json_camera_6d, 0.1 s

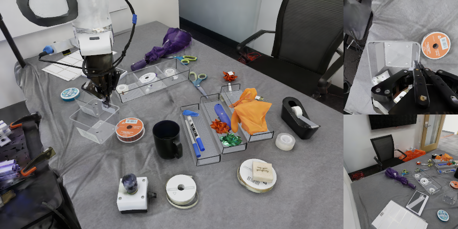R -186 -33 672, -1 82 57, 49 -49 72, 3. Camera 601, -6 -75 -66
{"arm": {"position": [-0.186, -0.033, 0.672], "rotation": [-0.871, -0.290, 0.397, 0.491, -0.493, 0.718], "gripper": 0.003}}

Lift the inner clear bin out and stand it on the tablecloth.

{"arm": {"position": [-0.176, -0.004, 0.660], "rotation": [-0.879, -0.280, 0.386, 0.477, -0.508, 0.717], "gripper": 0.000}}
